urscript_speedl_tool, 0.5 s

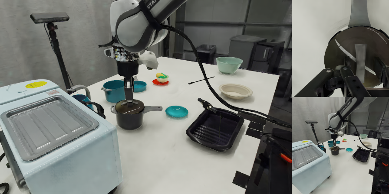R -68 331 602, 0 100 0, 6 0 -100, 40. Camera 435, -1 46 89, 100 3 0

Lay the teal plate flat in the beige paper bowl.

speedl(in_tool([0.107, -0.035, -0.050, -0.01, 0.00, 0.57]), a=5)
rq_move(129)
